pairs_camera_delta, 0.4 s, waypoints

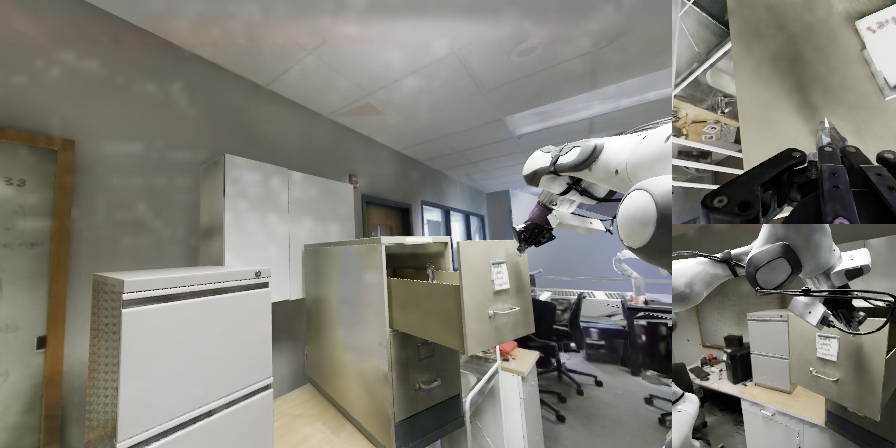R 573 85 845, -19 82 54, -98 -17 -9, 0. Camera 729, -3 -99 10

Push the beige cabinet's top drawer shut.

position x=-33 y=+12 z=+57 rotation rx=+1.4 ry=+0.5 rz=+0.8
